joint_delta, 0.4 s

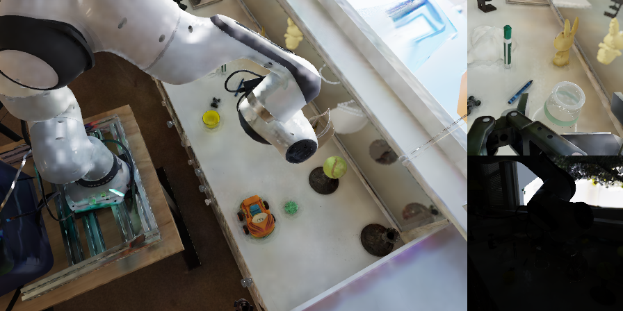R joints -3 12 -22 -124 68 102 34, 555 -11 175, 26 84 -47, 96 -20 17, 87. Camera 236 -462 877, 17 37 -91, 91 -42 0

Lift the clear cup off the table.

R504563513508565512542499
